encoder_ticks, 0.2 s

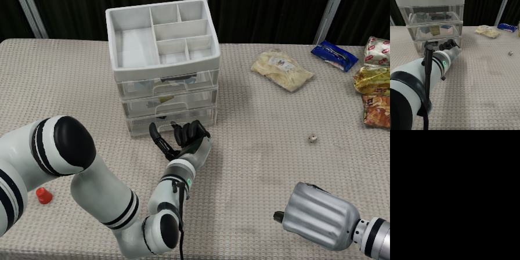R joints 31 -69 -15 -105 -104 58 -59, 260 -192 71, 14 -3 -99, 25 97 0, 23, tips -21 102 110, -40 124 136, -36 84 80, -50 86 65, -64 81 48. L joints -87 -123 -1 -68 0 71 169, 469 87 55, 69 72 -3, 55 -56 -62, 65, tips -1 88 130, 15 140 148, 18 85 84, 34 85 74, 52 85 66. Camera 2 -1 712, 57 2 -82, 5 -100 1
2400,1260,1881,856,860,2712,1373,23,-21,102,110,-40,124,136,-36,84,80,-50,86,65,-64,81,48,1063,649,2035,1278,2049,2854,3974,65,-1,88,130,15,140,148,18,85,84,34,85,74,52,85,66

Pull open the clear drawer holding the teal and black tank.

2400,1260,1881,855,860,2712,1373,23,-21,102,110,-40,124,136,-36,84,80,-50,86,65,-64,81,48,1073,648,2081,1178,2099,2939,3956,70,-1,88,130,15,140,148,18,85,84,34,85,74,52,85,66
